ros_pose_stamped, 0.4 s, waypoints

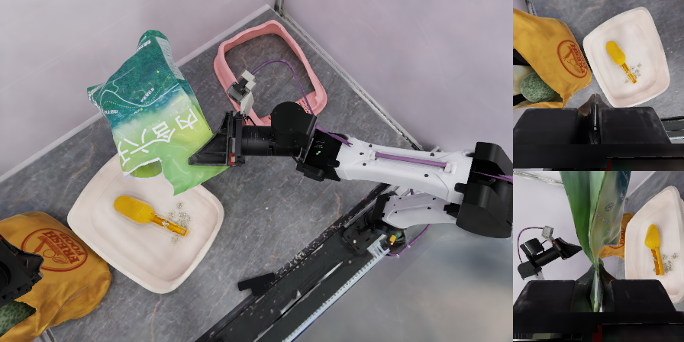R 351 -14 297, 66 75 -6, 13 -20 -97, 7. L 362 296 329, 58 -5 -81, -13 -99 -3, 0. Camera 147 -2 801, 21 -16 -96, -62 -78 0
right_pose: {position: {x: 0.3512, y: -0.0143, z: 0.2966}, orientation: {x: -0.706, y: 0.178, z: -0.317, w: 0.609}}
right_gripper: {position: 0.0068}
left_pose: {position: {x: 0.3616, y: 0.2963, z: 0.3295}, orientation: {x: 0.949, y: -0.068, z: 0.308, w: 0.006}}
left_gripper: {position: 0.0000}

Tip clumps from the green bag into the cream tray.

right_pose: {position: {x: 0.3337, y: -0.0611, z: 0.3069}, orientation: {x: -0.725, y: 0.352, z: -0.180, w: 0.564}}
right_gripper: {position: 0.0000}
left_pose: {position: {x: 0.3617, y: 0.2962, z: 0.3294}, orientation: {x: 0.949, y: -0.068, z: 0.308, w: 0.006}}
